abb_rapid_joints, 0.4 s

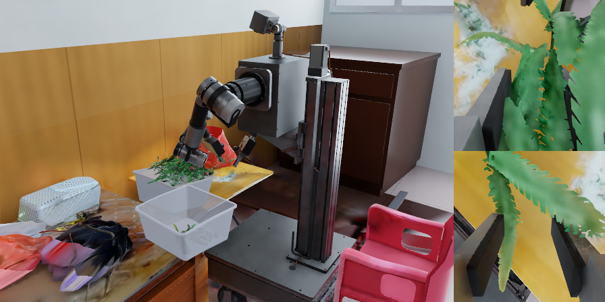R joints 126 -43 -147 -112 58 58 14, 344 -208 88, 28 48 -83, 66 -73 -20, 27. L joints -121 -107 155 -71 -44 78 48, 388 -145 118, -21 -45 -87, -91 42 0, 25. Camera -795 1445 896, 55 -76 -34, -81 -59 0
T_ROB_R: MoveAbsJ [126.1,-42.7,-147.5,-112.2,58.5,58.1,13.8], vmax, fine, tool0;
T_ROB_R: g_MoveTo 27.4;
T_ROB_L: MoveAbsJ [-121.2,-106.6,155.5,-70.7,-43.6,77.6,48.0], vmax, fine, tool0;
T_ROB_L: g_MoveTo 24.6;

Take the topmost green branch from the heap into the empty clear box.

T_ROB_R: MoveAbsJ [127.7,-38.7,-144.4,-117.8,62.6,62.0,15.2], vmax, fine, tool0;
T_ROB_L: MoveAbsJ [-121.2,-106.6,155.4,-70.6,-43.7,77.5,48.1], vmax, fine, tool0;
T_ROB_L: g_MoveTo 0.0;
